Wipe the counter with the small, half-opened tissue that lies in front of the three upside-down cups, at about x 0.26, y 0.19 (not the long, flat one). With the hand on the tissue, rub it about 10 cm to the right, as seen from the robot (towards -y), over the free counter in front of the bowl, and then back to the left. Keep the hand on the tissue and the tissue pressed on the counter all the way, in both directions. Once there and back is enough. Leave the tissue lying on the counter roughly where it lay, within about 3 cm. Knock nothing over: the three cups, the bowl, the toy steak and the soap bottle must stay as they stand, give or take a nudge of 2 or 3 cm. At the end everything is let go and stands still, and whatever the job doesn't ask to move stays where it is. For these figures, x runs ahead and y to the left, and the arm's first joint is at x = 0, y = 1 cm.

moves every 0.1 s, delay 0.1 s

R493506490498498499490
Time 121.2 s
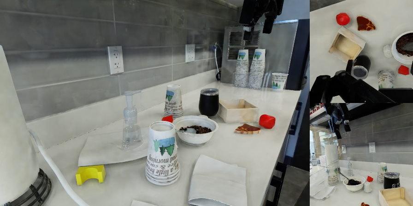C518 R574500387507596527417520448088e647447277

R486513481496495499490
R478520471495493498475
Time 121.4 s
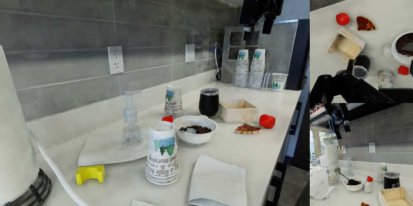C518 R574500386507596527418520447081e647447277

R475526464493492498483
R475529461493492498485
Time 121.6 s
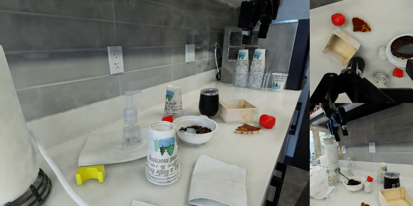C518 R570503383506597525420520443071e648447278

R484522471494495499495
R485523472494495499484
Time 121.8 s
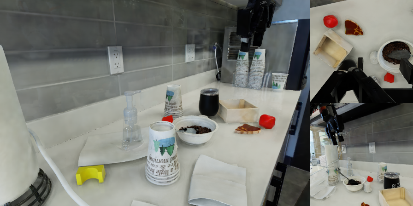C518 R566506378506597522423519439060e648446279

R483525471494495499483
R479530467493493499486
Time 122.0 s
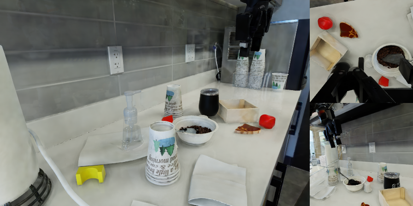C518 R564509374506598520425518437053e649446280

R484523474495495499500
R483525475495495499484
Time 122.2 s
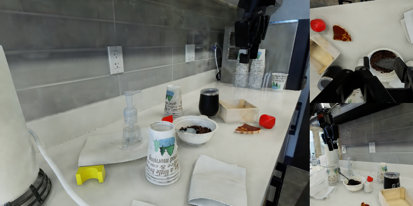C518 R562513370507598517427517433043e649445282

R481528475495495500483
R478533471494493500486
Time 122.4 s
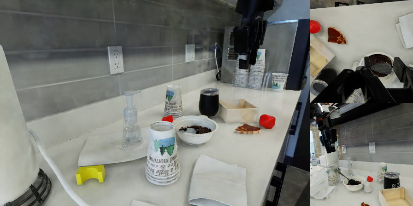C518 R559516366508599515429516431036e649444283

R483527478495495500500
R483528478495495500484
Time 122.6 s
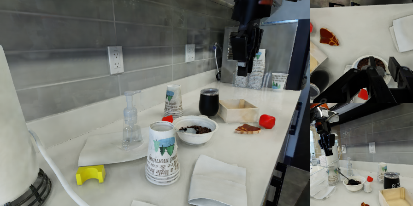C518 R557520362508599512432514428026e649443285

R482530477495494500483
R479535474494493500486
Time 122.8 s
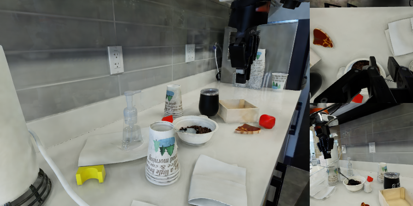C518 R555524360508599510434513426019e648442287

R484528479495495500500
R484531480495494499490
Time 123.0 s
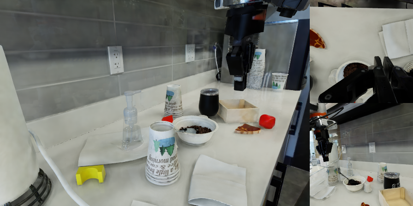C518 R552528356509599508437511423009e647440289

R484533479494494499490
R481538476494492499493
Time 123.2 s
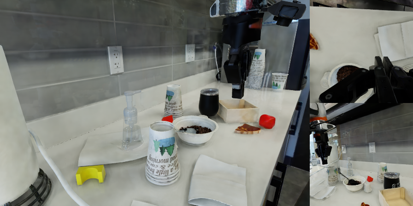C518 R550532354509599506439510421004e645439291

R486530481495494500500
R487532481494493500500
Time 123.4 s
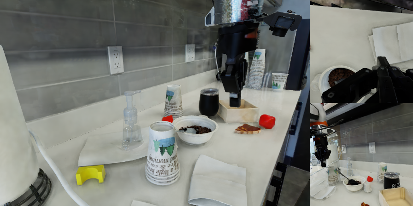C518 R547537350510599504442509419000e643437294

R486535481494493500500
R485540479493492500500
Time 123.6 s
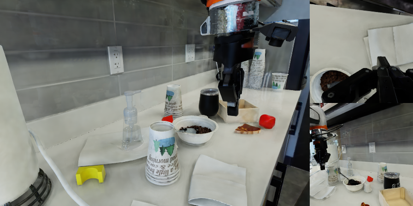C518 R546541348511599502444507417000e640435297

R489532483495494500500
R489535484494494499500
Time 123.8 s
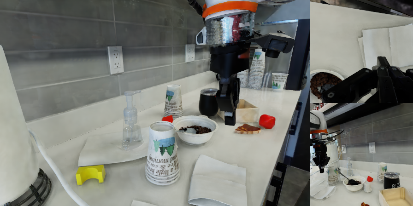C518 R544546346511599499447505415000e637433299

R489538484494494500500
R489541483494494500500
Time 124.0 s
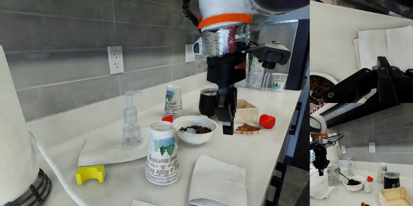C518 R542551344512599497449504414000e633432302

R492534486495495500500
R494532489497497500500
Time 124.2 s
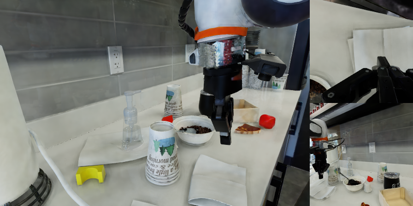C518 R541556342513599496452502412000e628430305

R494528491
R495525492
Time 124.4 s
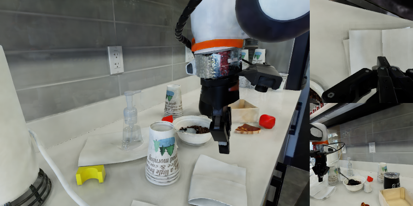C518 R540561341513599494453501412000e624429308

R497522493
R498518494
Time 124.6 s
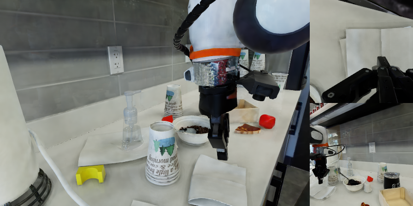C518 R539564340513599494454501411000e621429310

R499515495
R500513496
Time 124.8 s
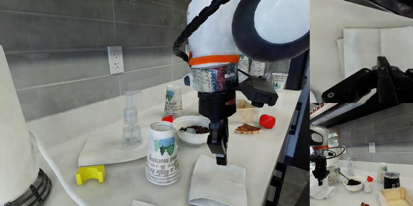C518 R539567339513599494455501411000e618429312

R500512497
R501512498
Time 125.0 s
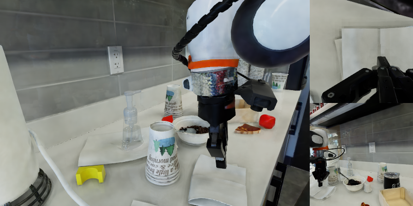C518 R538569339513599493455500411000e617429313

R501512498
R501509498
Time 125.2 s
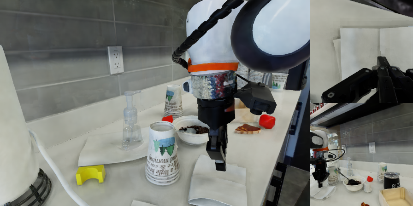C518 R538570339513599493455500411000e616429313

R501506499
R501503500
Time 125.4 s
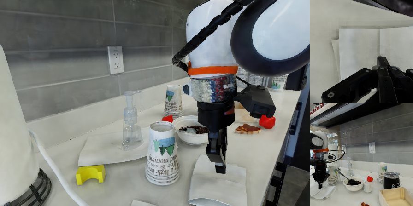C518 R538572338513599493455500411000e614429314

R501502500
hold
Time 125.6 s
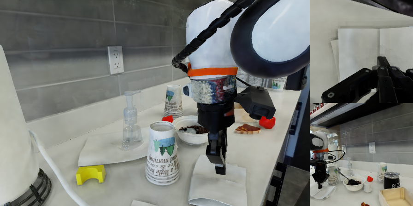C518 R538572338513599493455500411000e614429314

hold
R502501500
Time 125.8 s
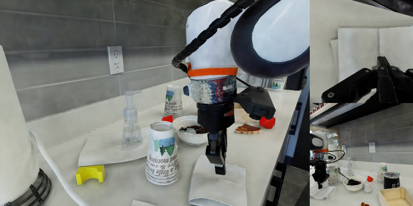C518 R538572338513599493454500411000e614429314

R502500501
R502500502
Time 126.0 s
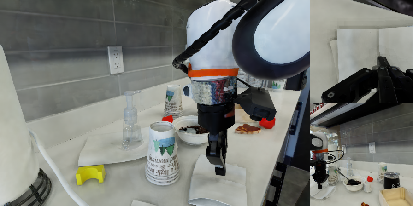C518 R538572338513599494454500411000e614429314

R502499502
R501498501
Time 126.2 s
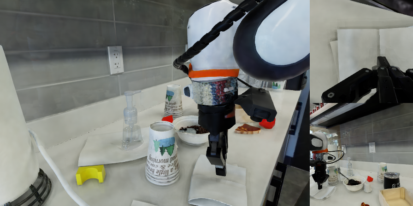C518 R538573338513599494454500411000e614429314

R501498500
R500498500
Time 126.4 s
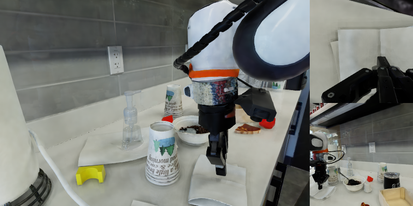C518 R538573338513599493453500412000e614429314

R501498500
hold
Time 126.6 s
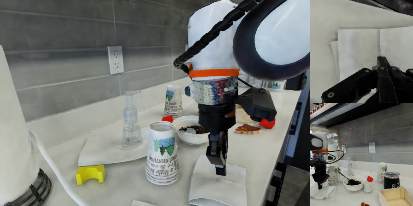C518 R538572338512599494453500412000e614429314

hold
hold
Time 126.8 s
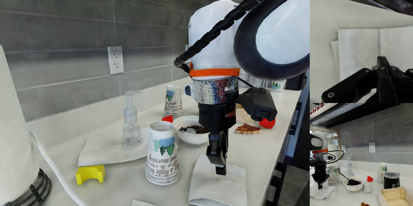C518 R538572338512599494453500412000e615429314

hold
hold
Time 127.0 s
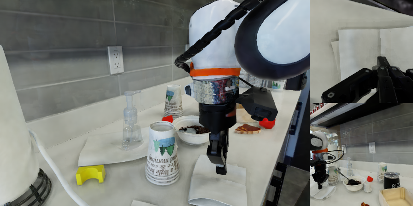C518 R539572338512599494453500412000e615429313

hold
R500503500
R500506500
R500508500
R499511500
R498513500
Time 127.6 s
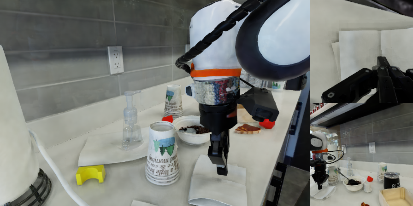C518 R539573338512599494453500412000e615429313

R497514500
R497514500
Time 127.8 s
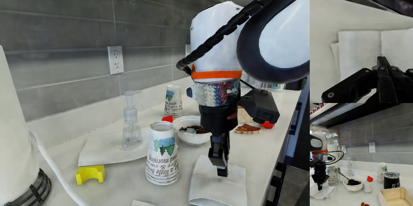C518 R539574338512599494453500412000e614429314

R497515501
R497514501
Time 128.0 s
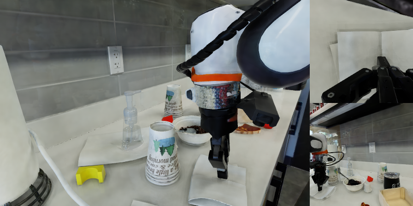C518 R539575338512599494453500411000e613429315

R497515502
R497515502
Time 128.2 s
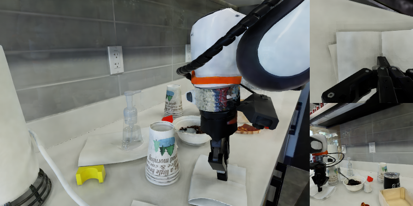C518 R539576338512599493453500412000e612429315

R497514502
R497515502
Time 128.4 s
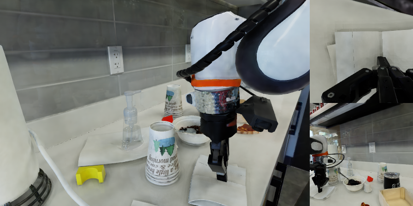C518 R539578338512599493453499412000e610429316

R497515502
R498515502
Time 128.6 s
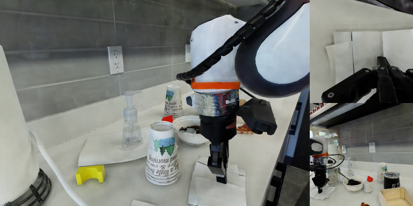C518 R539579338512599493453499412000e609429317

R500500500500500500500
hold
